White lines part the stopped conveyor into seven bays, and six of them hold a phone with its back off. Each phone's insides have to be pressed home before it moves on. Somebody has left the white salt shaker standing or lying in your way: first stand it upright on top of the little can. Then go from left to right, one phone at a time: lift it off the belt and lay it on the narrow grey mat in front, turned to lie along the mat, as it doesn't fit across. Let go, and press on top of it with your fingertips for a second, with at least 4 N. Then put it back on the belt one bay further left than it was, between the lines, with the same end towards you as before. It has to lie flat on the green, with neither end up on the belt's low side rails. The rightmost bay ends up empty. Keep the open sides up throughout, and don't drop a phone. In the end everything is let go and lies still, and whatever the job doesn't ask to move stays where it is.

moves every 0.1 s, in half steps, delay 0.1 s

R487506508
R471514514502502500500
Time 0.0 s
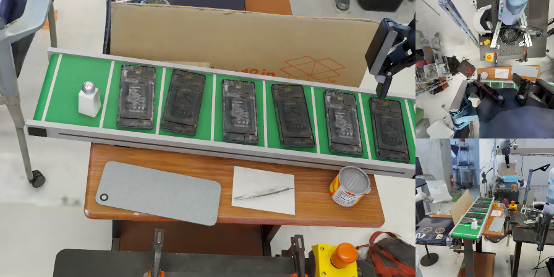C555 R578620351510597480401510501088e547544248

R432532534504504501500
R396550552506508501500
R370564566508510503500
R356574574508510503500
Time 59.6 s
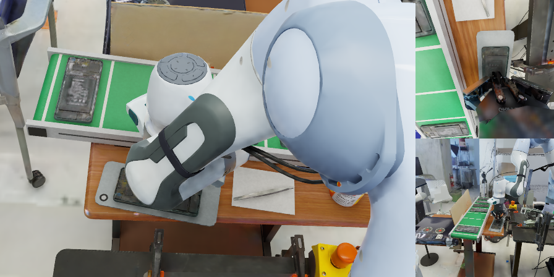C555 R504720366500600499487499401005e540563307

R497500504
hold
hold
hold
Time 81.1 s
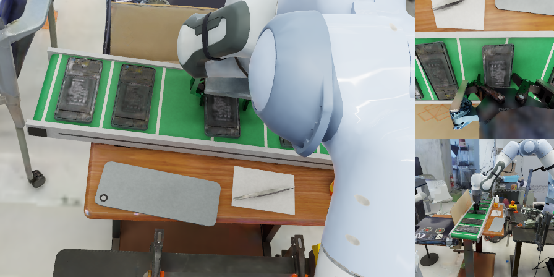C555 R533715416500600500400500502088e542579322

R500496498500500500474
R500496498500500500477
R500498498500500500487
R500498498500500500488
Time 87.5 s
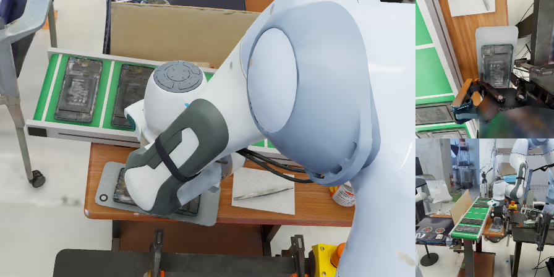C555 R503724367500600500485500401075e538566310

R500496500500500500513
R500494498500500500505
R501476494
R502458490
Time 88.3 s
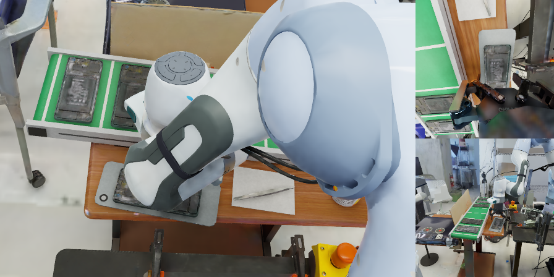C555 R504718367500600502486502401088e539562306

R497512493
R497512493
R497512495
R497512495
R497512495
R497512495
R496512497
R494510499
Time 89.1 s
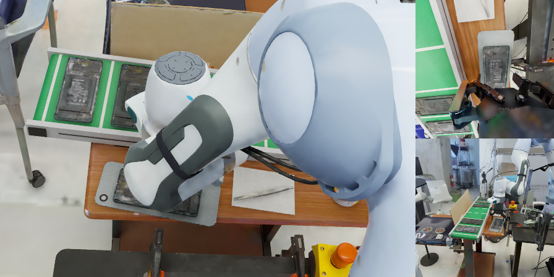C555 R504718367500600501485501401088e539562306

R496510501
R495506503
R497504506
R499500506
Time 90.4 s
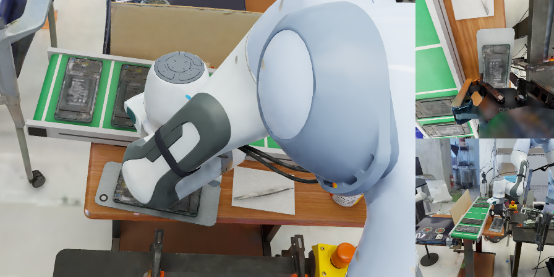C555 R503719367500600500485500401071e539563307

R502502498500500500460
R502500498500500500460
R502500500500500500460
R502500500500500500462
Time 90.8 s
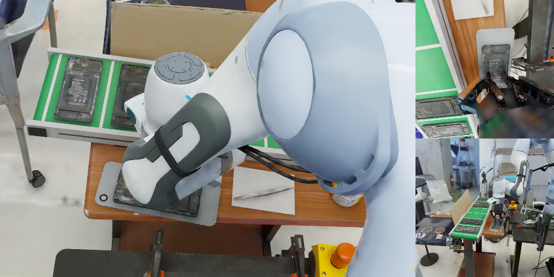C555 R503720367500600499485499401034e539563307

R500500500500500500472
R500500500500500500481
R500500500500500500491
hold
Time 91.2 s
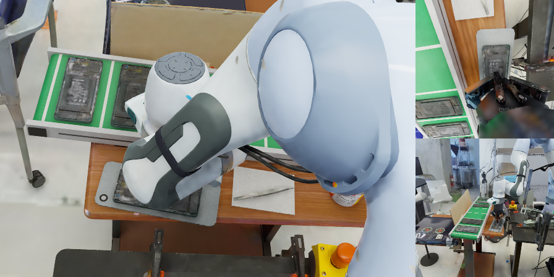C555 R503720367499600499485499401001e539563307

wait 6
R504520488
R504524486
R505526483
R505522485
R505524483
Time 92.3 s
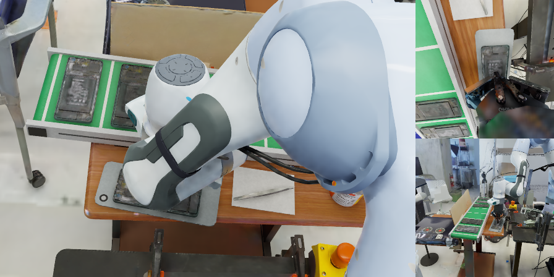C555 R504720366500600499485499401000e539564308

R507524479
R507522481
R507522481
R505522481
R505520481
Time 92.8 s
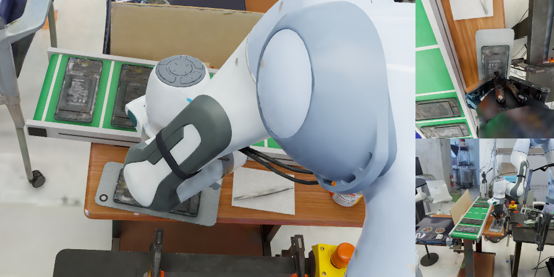C555 R504720366499600499485499401000e539564308

R505520481
R505520481
R505520481
R505520481
R505520481
R505520481
R505520481
R505520481
R500500500
hold
R500498500
R500496498
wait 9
R500486498500500500540
R500476498500500500540
R500480500500498500540
R502484502500496498540
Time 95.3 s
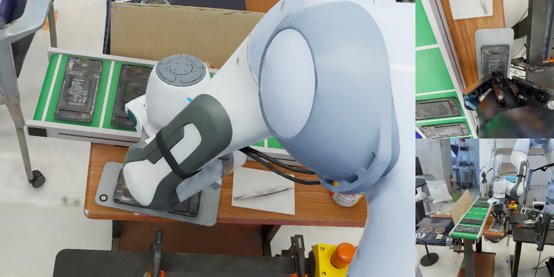C555 R503720366499600499485499401017e540564308

R504490503502494498540
R504496503502494498540
R504500503502496498540
R503506505502498498540
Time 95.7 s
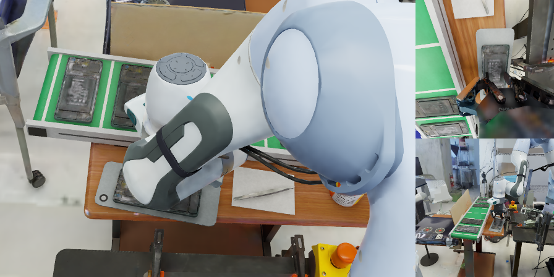C555 R503719366499600499487499401052e540563307

R503512505502498498532
R503518505502498498523
R501520504502498498514
R499522506502498498505
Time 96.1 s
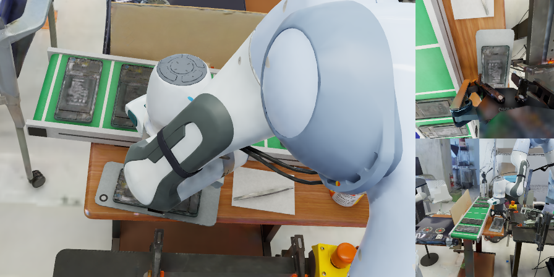C555 R504720366499600499487498401086e540564308

R495520507
R494518509
R494514511
R494510513
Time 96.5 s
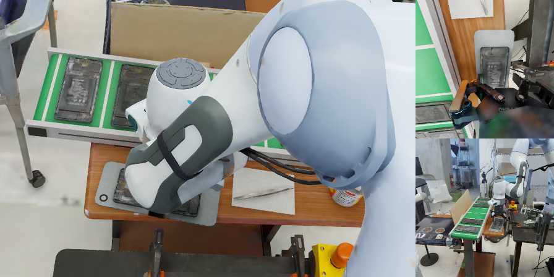C555 R504722365500600497488497401088e539565309

R494508513
R494506513
R494506509
R495506505
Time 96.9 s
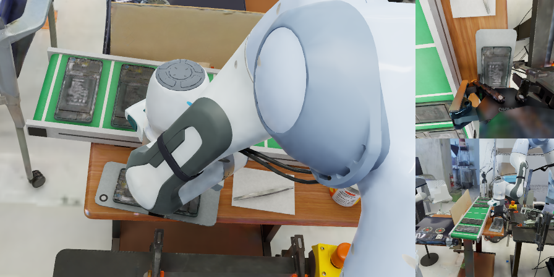C555 R504723366500600499488499401088e539565309

R497504504
hold
hold
hold
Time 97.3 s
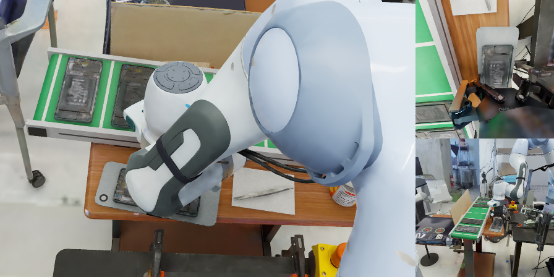C555 R504724366500600500488500401088e538566310

hold
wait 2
R500498498500500500474
R500498498500500500474
R500498498500500500477
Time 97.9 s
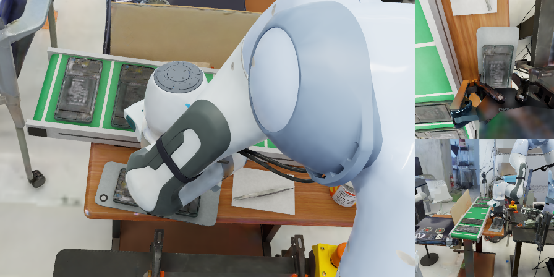C555 R504724366500600500488500401081e538566310

R500498498500500500487
R500498498500500500488
R500496498500500500488
R500480498
R500464498
R500422500
R504382503500504500490
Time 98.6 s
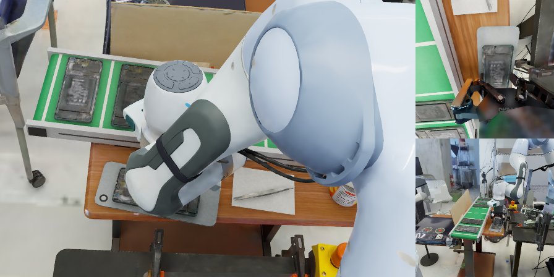C555 R503723367499600500488500401075e539565309

R516380517498520498490
R527390531499536496490
R534426550497556495490
R532458568494572497490
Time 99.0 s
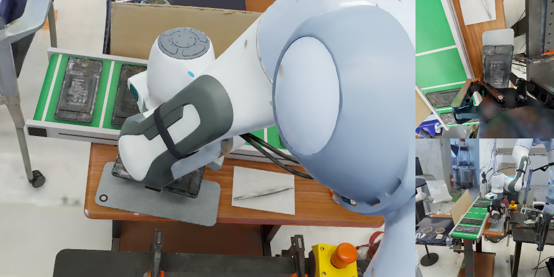C555 R503709372499600502476502403075e540559302

R529482584494584499490
R525494595494588501490
R518504600494590501490
R512508603493590503490
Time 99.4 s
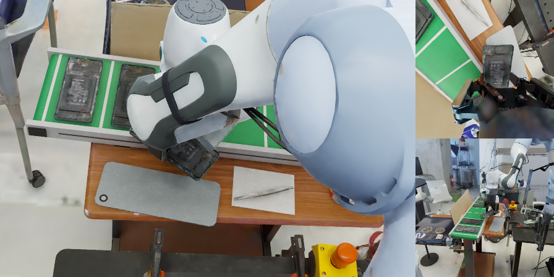C555 R509704384500600503439502421075e541560303

R509510607493590503490
R509508609493592503490
R511508609493592503490
R511506609493590503490
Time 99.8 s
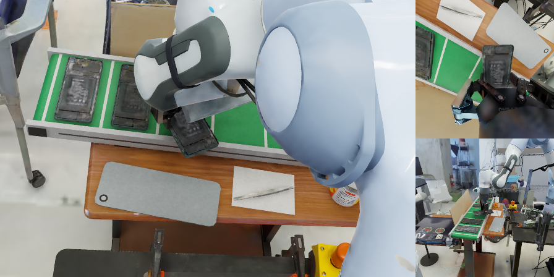C555 R513704400500600503410501457075e539566310

R507508596493578503490
R503510582491566503490
R495526554491544503490
R491540531492526501490
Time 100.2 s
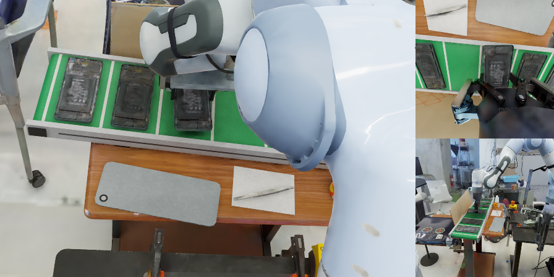C555 R516705413500600503400501495075e537572316

R488546514494512501490
R489544504494506501490
R489534502495504503490
R491524507
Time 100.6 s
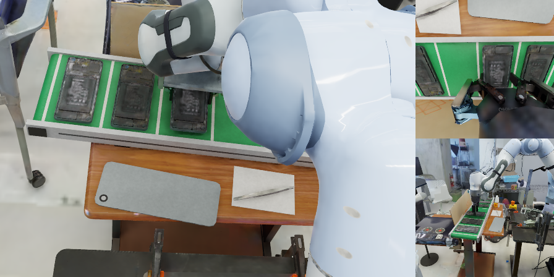C555 R516711415501600501400501502075e536577320

R493516507
R493512505
R493506505
R491504505
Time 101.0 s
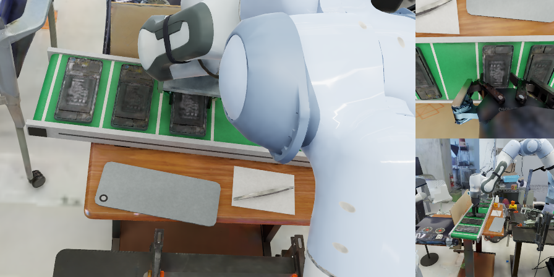C555 R516714415501600501400501502075e536579321

R491502505
R491502505
R491502505
R491502505
R493502505
